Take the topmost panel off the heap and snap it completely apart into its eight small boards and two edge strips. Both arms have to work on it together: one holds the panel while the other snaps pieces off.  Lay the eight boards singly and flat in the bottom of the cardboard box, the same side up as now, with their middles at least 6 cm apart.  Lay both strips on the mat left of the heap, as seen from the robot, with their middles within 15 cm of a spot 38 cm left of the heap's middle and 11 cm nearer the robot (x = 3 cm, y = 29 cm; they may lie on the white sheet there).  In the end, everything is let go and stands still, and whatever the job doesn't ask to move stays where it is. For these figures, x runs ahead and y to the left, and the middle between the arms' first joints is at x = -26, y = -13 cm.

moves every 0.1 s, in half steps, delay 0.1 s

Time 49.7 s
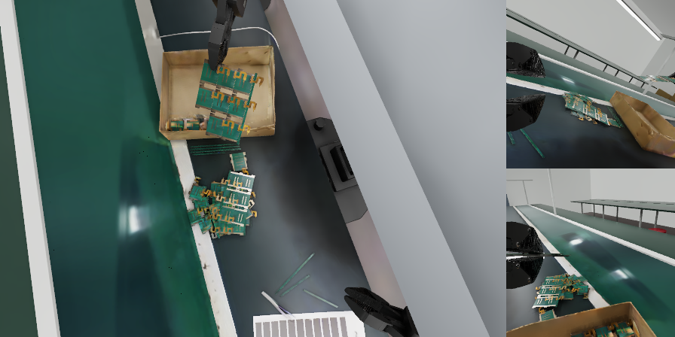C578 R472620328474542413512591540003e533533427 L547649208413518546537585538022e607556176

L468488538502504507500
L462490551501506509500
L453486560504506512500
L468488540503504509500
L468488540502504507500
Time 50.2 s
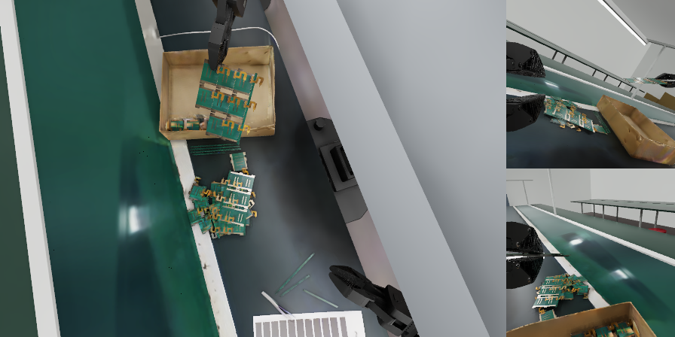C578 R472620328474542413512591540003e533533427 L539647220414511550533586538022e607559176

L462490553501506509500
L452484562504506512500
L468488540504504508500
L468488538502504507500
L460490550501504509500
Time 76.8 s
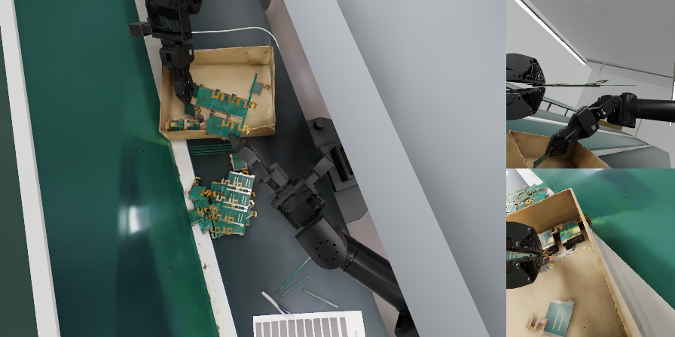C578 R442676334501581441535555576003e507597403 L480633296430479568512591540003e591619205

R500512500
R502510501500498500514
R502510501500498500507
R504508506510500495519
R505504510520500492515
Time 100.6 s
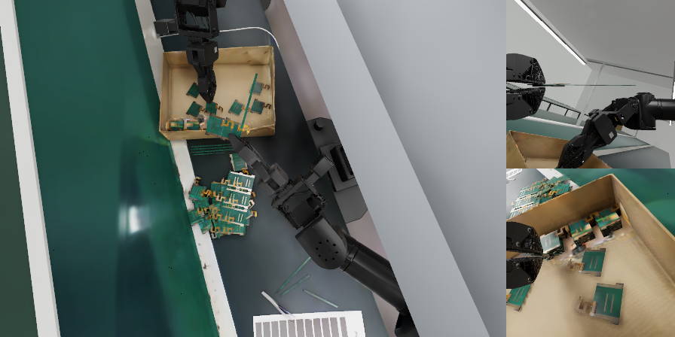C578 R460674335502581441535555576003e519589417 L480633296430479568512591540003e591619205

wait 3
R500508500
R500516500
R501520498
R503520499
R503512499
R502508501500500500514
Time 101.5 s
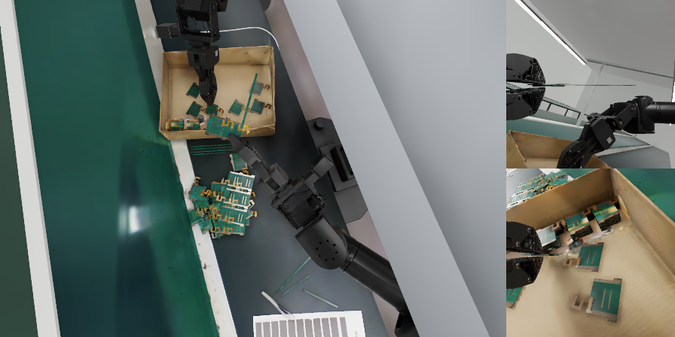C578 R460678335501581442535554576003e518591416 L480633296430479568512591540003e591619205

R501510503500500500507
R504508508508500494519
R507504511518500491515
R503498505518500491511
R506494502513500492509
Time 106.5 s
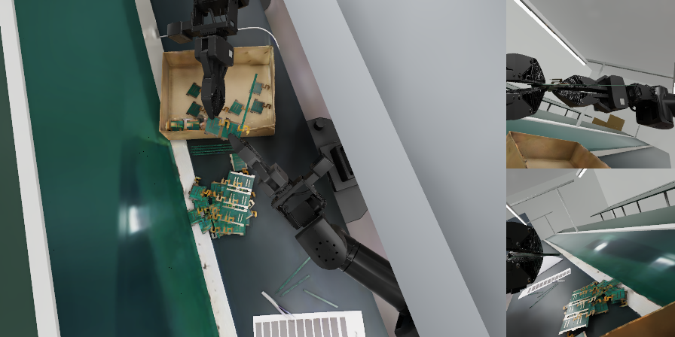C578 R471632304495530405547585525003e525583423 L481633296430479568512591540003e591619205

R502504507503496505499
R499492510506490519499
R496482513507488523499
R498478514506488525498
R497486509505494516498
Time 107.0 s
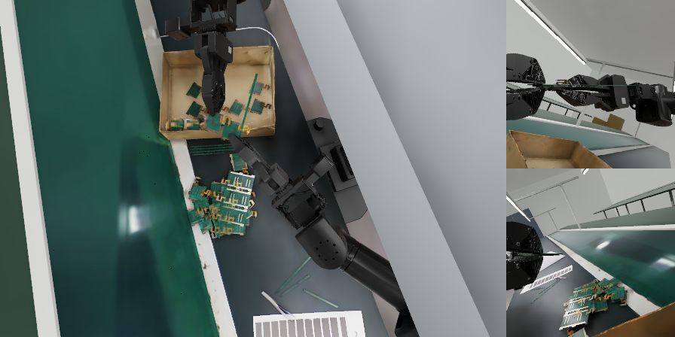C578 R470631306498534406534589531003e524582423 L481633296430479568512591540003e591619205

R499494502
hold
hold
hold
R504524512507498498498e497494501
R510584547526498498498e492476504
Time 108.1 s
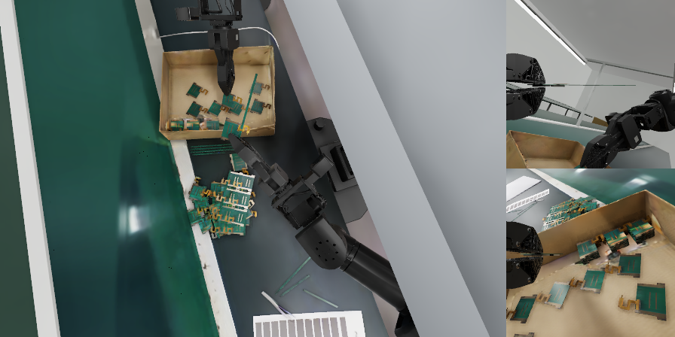C578 R476671346501577436534560573003e522567426 L480633296430479568512591540003e591619205

R508528558516502497498e501484503
R501504511
hold
hold
hold
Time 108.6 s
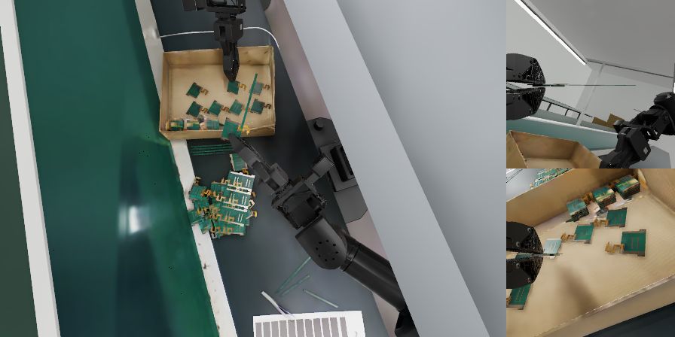C578 R477674354502581441535554576003e522564427 L480633296430479568512591540003e591619205

R500508500
R499516502
R502520501
R503520499
R503512499
R504510501500498500514
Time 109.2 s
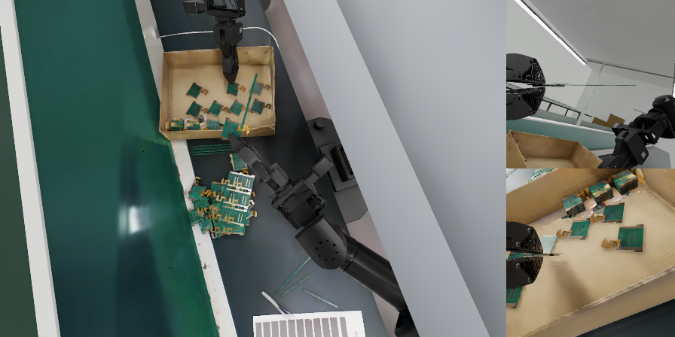C578 R476678354501581441535554576003e522566426 L480633296430479568512591540003e591619205

R503512503500498500507
R506508506508500494519
R507504511518500491515
R504498506517500493511
R501494503514500496509
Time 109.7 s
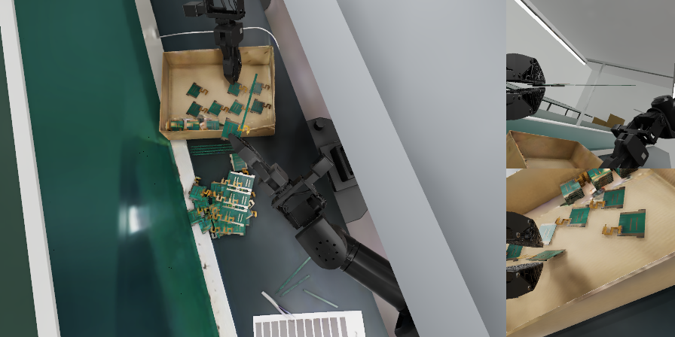C578 R478680356506587450538544581022e522567426 L480633296430479568512591540003e591619205

R503492503512500496506
R501492504512500496500
R501492504512500496500
R501492503510500495500
R501484503
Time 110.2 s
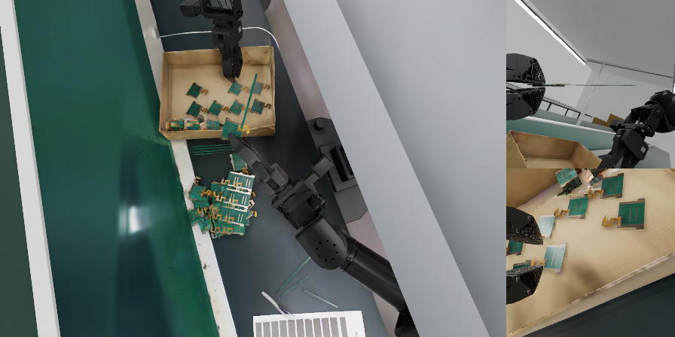C578 R479679359510592461540532586027e521566426 L480633296430479568512591540003e591619205

R501478503
R501484504
R500494500
hold
hold
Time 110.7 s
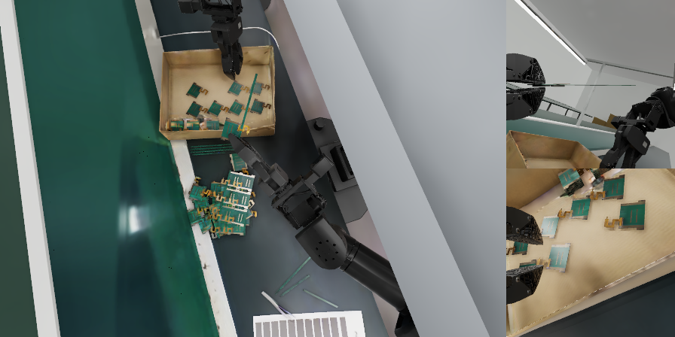C578 R479676359510592461540532586027e521565426 L480633296430479568512591540003e591619205

hold
R492476460491496503500e499508497
R481414365470486509500e492524493
R485334278448472517500e487544487
R497276259439464524500e485550482
R513278308447466527500e485544482
R518344388466478520500e489528488
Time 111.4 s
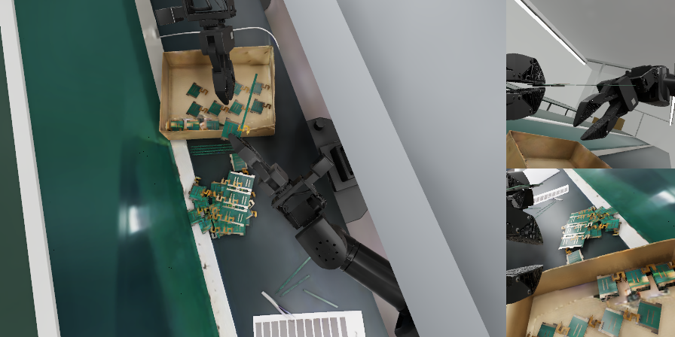C578 R479636313511571431514568572027e519572424 L480633296430479568512591540003e591619205

R510434457487490508500e497512495
R503488492
hold
hold
hold
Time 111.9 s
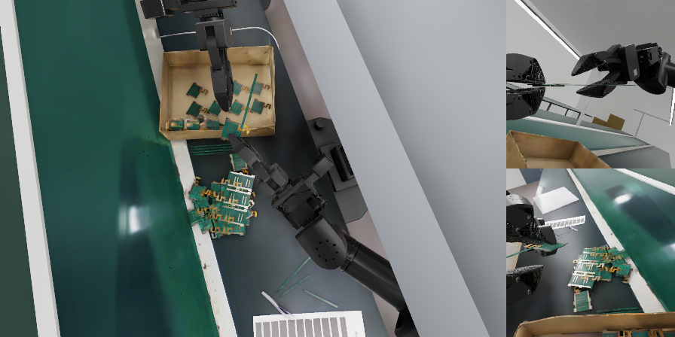C578 R480627308512567427509572568027e518575423 L480633296430479568512591540003e591619205

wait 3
R502504494489502501495
R502506488481504500495
R502514494484504499500
R501508498490502499500
R501508498491502501495
R498506493487502502495
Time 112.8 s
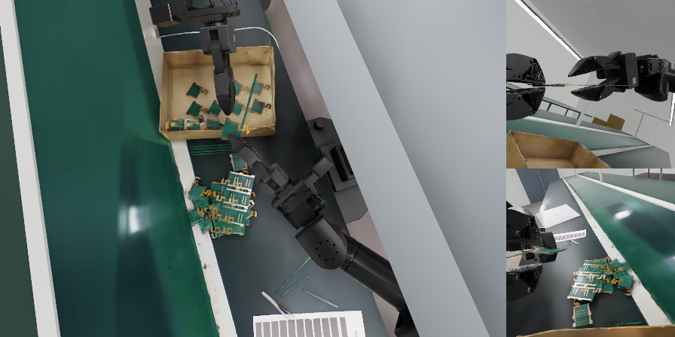C578 R480628305510556417510582556022e520575424 L480633296430479568512591540003e591619205

R502510494487502500500
R500506494487502500500
R501506496490502499500
R499506496492502499495
R500506494491502501495
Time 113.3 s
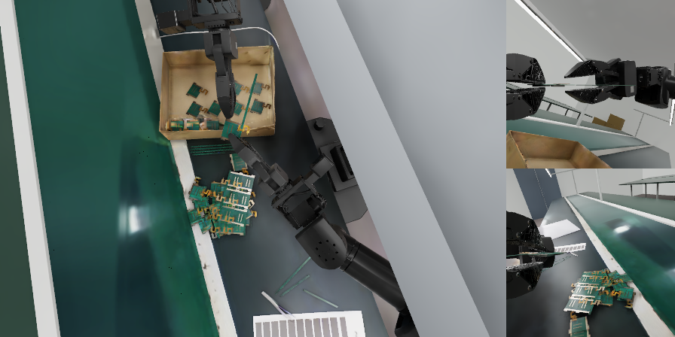C578 R481629303509547412511587547018e521578424 L480633296430479568512591540003e591619205

R501504492489502501500
R500506494490502499500
R499506496492500499500
R500506494
R501506492
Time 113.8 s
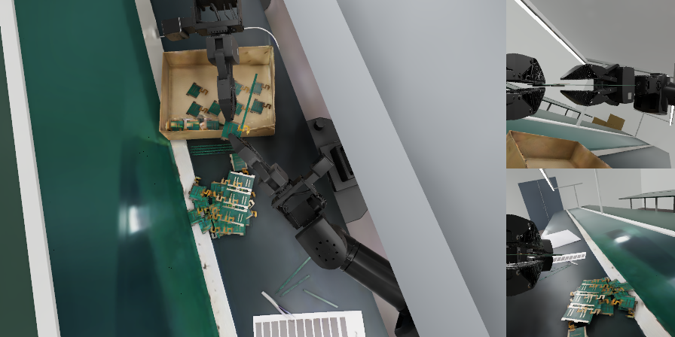C578 R481630301508539408512591540015e522581423 L480633296430479568512591540003e591619205

R501506492
R499506496
R498502499500502500486
R497502501500502500486
R500500500499500502492
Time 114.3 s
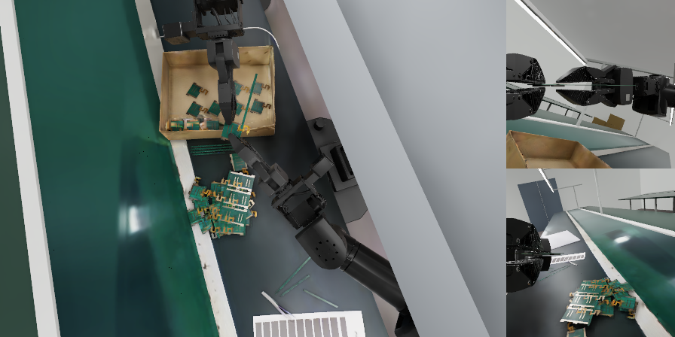C578 R481631300508539408512591540003e522583422 L481633296430479568512591540003e591619205

hold
hold
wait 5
L500500500500500500514
L500500500500500500511
L500500500500500500508
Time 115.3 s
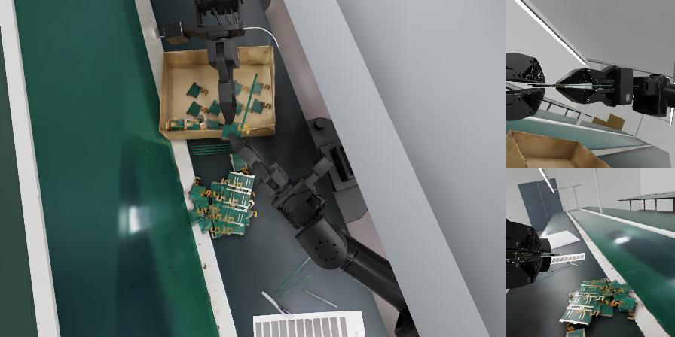C578 R481631300507539408511591540003e523583422 L480633296430479568512591540010e591619205

hold
hold
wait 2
L514494509
L528488518
L532480538
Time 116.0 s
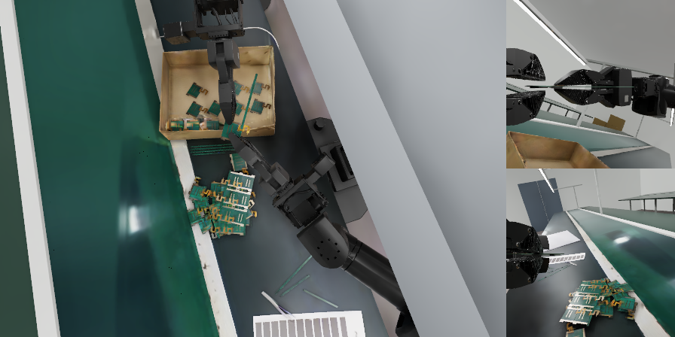C578 R481631300507539408511591540003e523583422 L483632297430479568512591541012e593619205

L525478546
L517482537
L511486531
L510488528
L511488525
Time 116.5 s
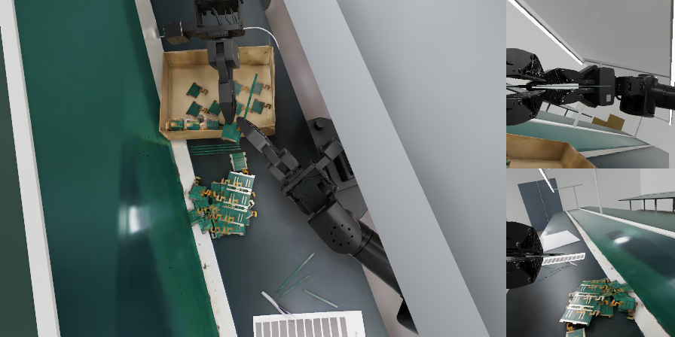C578 R481631300507539408511591540003e523583422 L486627306430479568512591540012e595620207

L504496512500500500488
L501500504500500500488
L503502503500500500493
hold
hold
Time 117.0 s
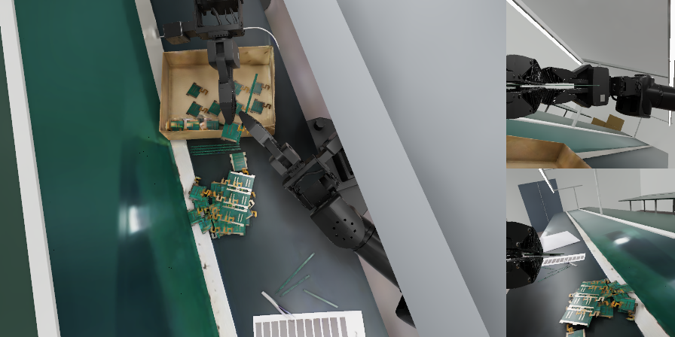C578 R481631300507539408511591539003e523583422 L487627307430479568512591540001e596620208

hold
L501500503496508486500
L501502503492514472500
L504496499490516472500
L504494499490516472500
L507496498489516469500
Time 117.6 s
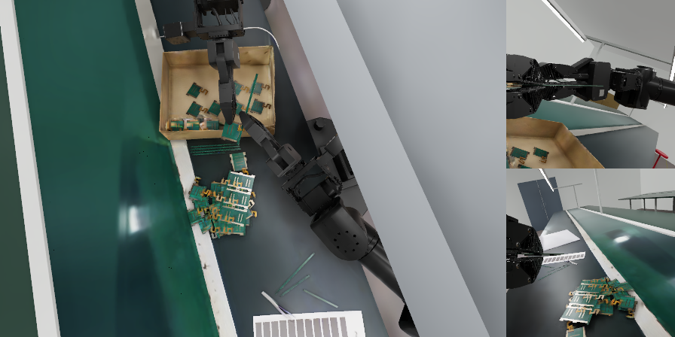C578 R481632300507540408511591540003e523583422 L487628308435499576536587532001e595617203

L509494497489516469500
R505498497 L515478494494510485500
L517464487
L513480492e518494496
L505496497e511502504
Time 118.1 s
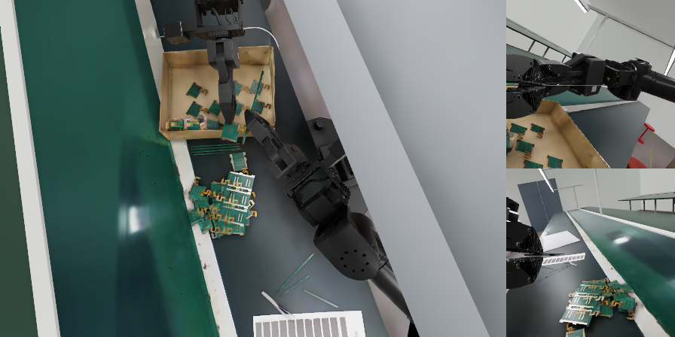C578 R481631300507539408511591540003e523583422 L491624307442510581550583525001e595613198

hold
hold
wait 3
L508500469497494497500
L518500440495488496500
L519500443495488496500
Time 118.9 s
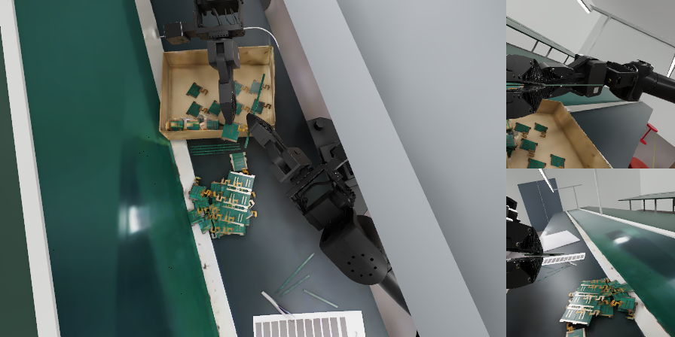C578 R481631300507539408511591540003e523583422 L493624301438512578549583526001e599609196

L525508445496488494500
L528512440494484494500
L528516442493486496500
L531518445493488496500
L532526441492484493500
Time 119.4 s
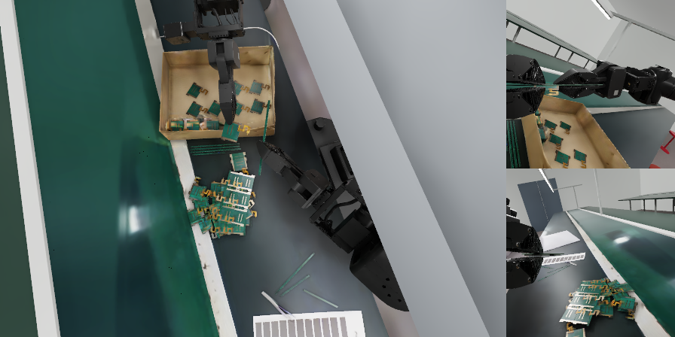C578 R481631300507539408511591540003e523583422 L498627286429518568549582529001e608595187

L537528440494484492500e526428473
L525518468497492495500e515458486
L522520465496490494500
L528522448494484494500
L538530443492484493500
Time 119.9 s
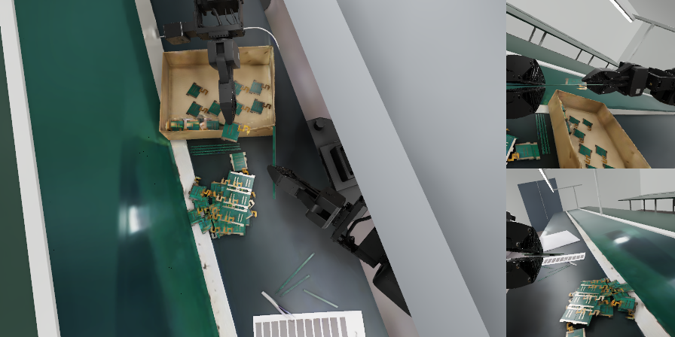C578 R481631300507539408511591540003e523583422 L505632273421524557548581533001e610580181

L525520468495492496500
L526522466496492494500
L530524449494486494500
L538532443492486491500
L527520469496492492500
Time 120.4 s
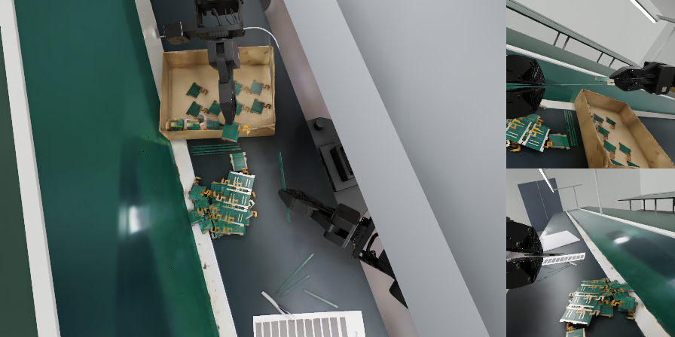C578 R481631300507539408511591540003e523583422 L511637260416529546547581535001e606565176

L526522466494490494500
L529522451494484494500
L538532441494484492500
L526520466496492494500
L527524463494490494500
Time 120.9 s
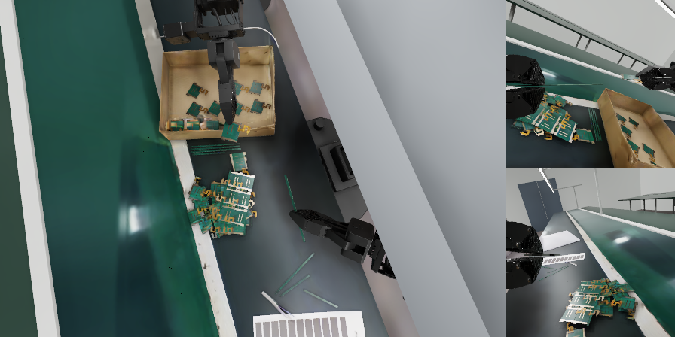C578 R481631300507539408511591540003e523583422 L518642249413535535547581536001e601556175

L530524449494484494500
L537532440494484492500
L523520463496492494500e484486499
L525522462496490494500e485488499
L530522449493484496500
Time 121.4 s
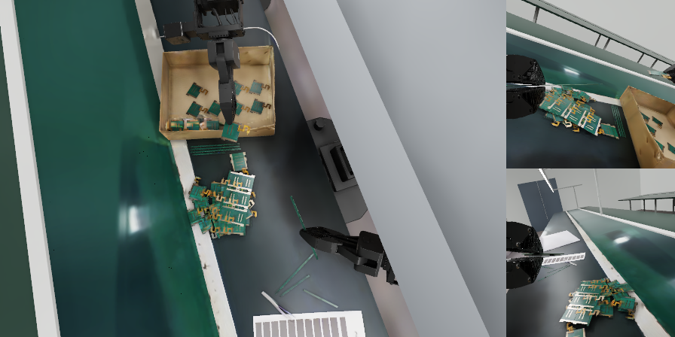C578 R481631300507539408511591540003e523583422 L524646238411539523545581539001e599552175

L537530439492484493500
L523520461496490494500
L523520461496490494500
L528522446494486494500
L536530436492484493500
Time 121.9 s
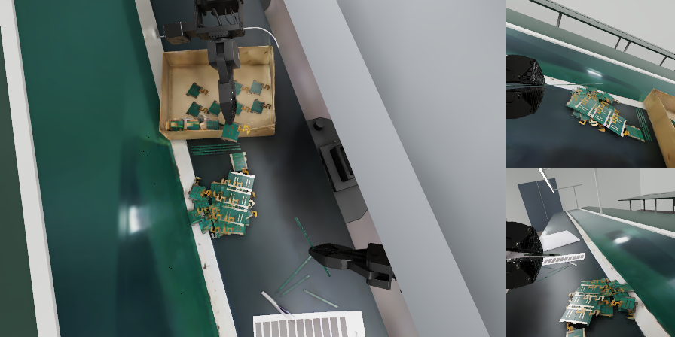C578 R481631300507539408511591540003e523583422 L531652225411544509544580541001e598551175

L521518463495490496500
L523520463497490495500
L530524449496484494500
L535530440494484494500
L533538450493486496500
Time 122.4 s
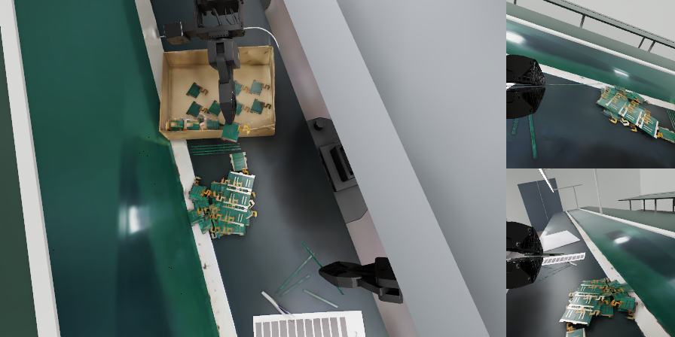C578 R481631300507539408511591540003e523583422 L538658213412548496542580543001e599552175

L535548452493488496500
L531544464497490497500
L532546468497492497500
L533554471497492497500
L529550476499494497500
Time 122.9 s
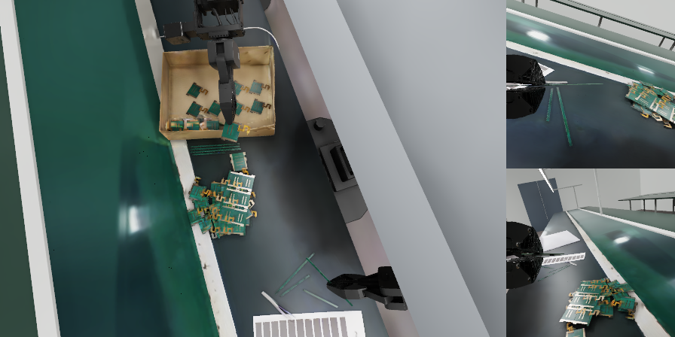C578 R481631300507539408511591540003e523583422 L545670203414549487540581543001e605559176

L529550476499494497500
L532556473497492497500
L526548477497494497500
L520542483
L516544484498496499500
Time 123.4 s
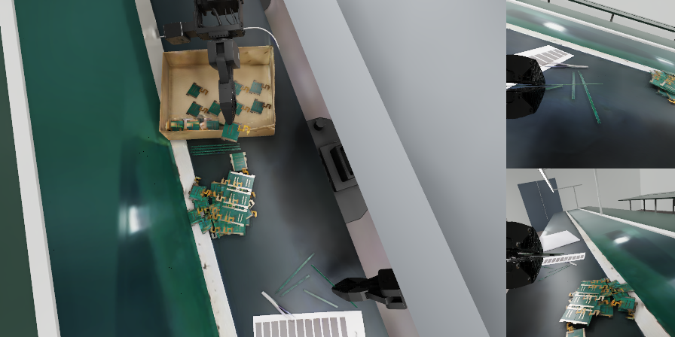C578 R481631300507539408511591540003e523583422 L552682198416551483540581544001e612569178

L510542489
L501536496
L499518497500500500514
L500502500500500500508
L508494509500500500509
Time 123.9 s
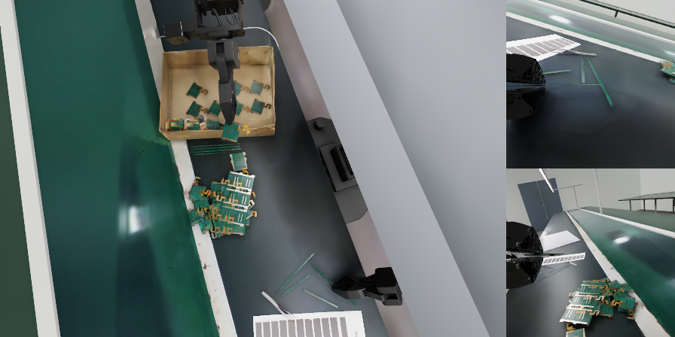C578 R481631300507539408511591540003e523583422 L553688197416551481539581544007e616575181

L515494518500500500505
L523490525500500500510
L525484527501500498508
L522462524501500498519
L518442516500500500516
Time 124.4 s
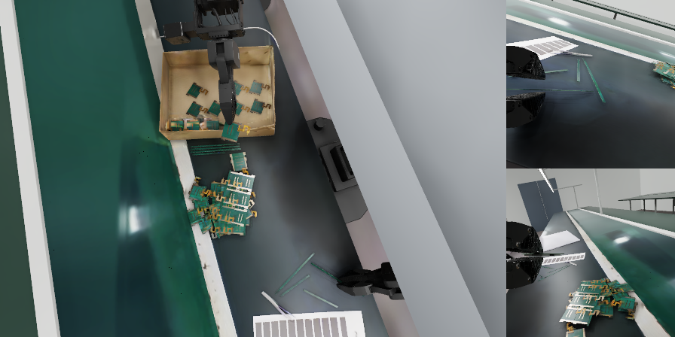C578 R481631300507539408511591540003e523583422 L557683202416550480538581544020e613570180

L510418509501502498530
L503400503501502498523
L493396496501502498534
L492404491501500496524
L494446494501502498515
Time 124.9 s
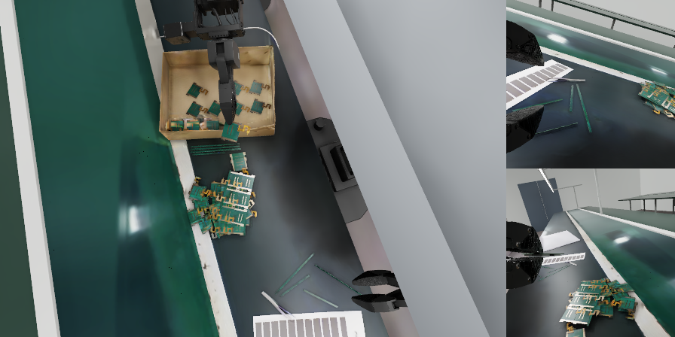C578 R481631300507539408511591540003e523583422 L557659202416551480539581544064e601555175

L498484499500502500505
hold
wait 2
R493508508503500499498e498502499
R475532525509502497498e495504496
R451564551519506494498e492506493
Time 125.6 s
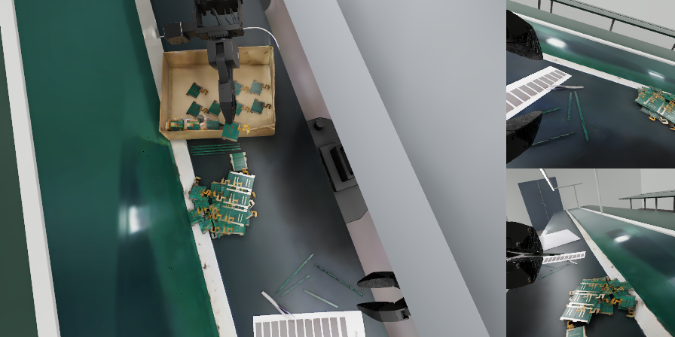C578 R479634302508542410512590543003e522584422 L557657202416551481539581544068e597550175

R436588578526510492498e489510490
R429600599530512491498e485510489
R433604615535512489498e482510486
R440602625536510487498e478510482
R450590625532510485498e477510482
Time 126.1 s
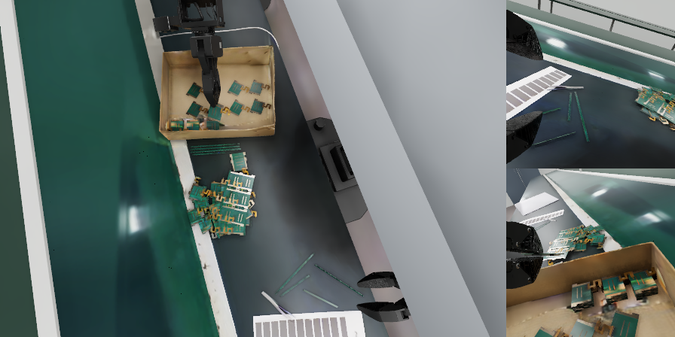C578 R464660329507566425524572565003e518586419 L557657202416551481539581544068e597550175

R462578620530510487498e478508484
R474560603525508487498e482504486
R484542581518506489498e485502489
R491522547510504495498e492502493
R496508520e500500500
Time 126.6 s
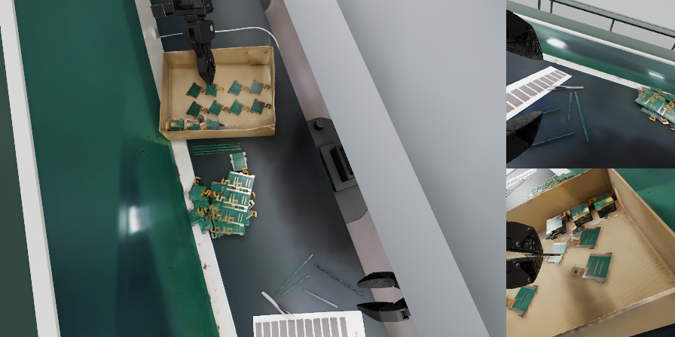C578 R459674352510579439535555576003e514587415 L557657202416551481539581544068e597550175

R499500502
hold
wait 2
R499508502
R499516502
R500520500
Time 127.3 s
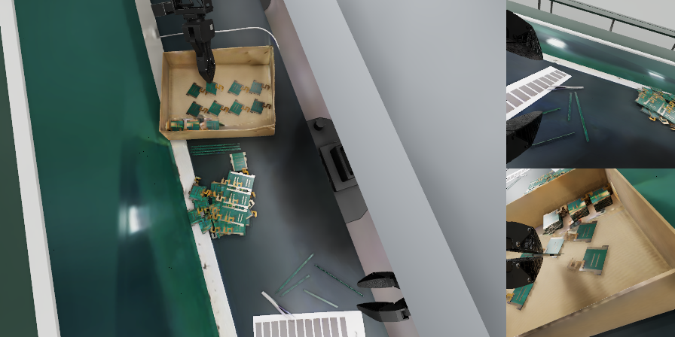C578 R459676353510579439535554576003e514588415 L557657202416551481539581544068e597550175

R498518499
R498514499500500500514
R499512502500500500507
R503506509513500494519
R506502515525502487515
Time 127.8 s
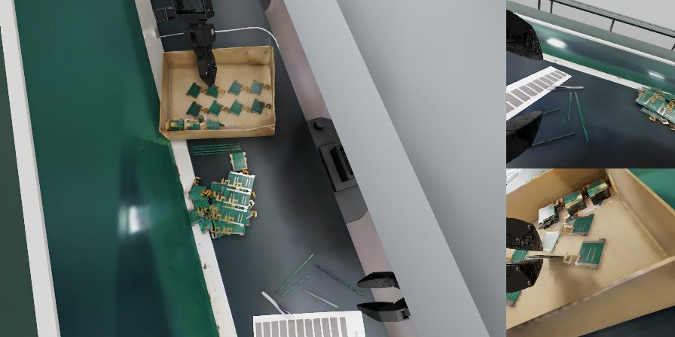C578 R460680354512581443536550579012e513590413 L557657202416551481539581544068e597550175

R506492513527500488516
R511490518529498489509
R506480513517498493505
R504474506
R501476509
